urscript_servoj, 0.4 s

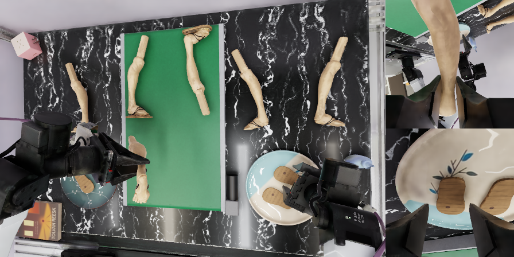R joints -12 101 61 -50 0 102, 307 -335 35, 1 0 -100, -91 41 -1, 58. L joints -23 121 121 -75 32 -88, 370 21 221, 0 -57 -82, 88 -40 27, 20. Camera 453 -198 705, -1 20 -98, -1 -98 -20
servoj([-0.2148, 1.7566, 1.0692, -0.8769, 0.0040, 1.7870]) # right
rq_move(85) # right
servoj([-0.4042, 2.1095, 2.1117, -1.3140, 0.5661, -1.5430]) # left
rq_move(196) # left

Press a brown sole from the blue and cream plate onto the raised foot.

servoj([-0.2257, 1.7760, 1.0473, -0.8545, 0.0004, 1.7687]) # right
rq_move(87) # right
rq_move(255) # left
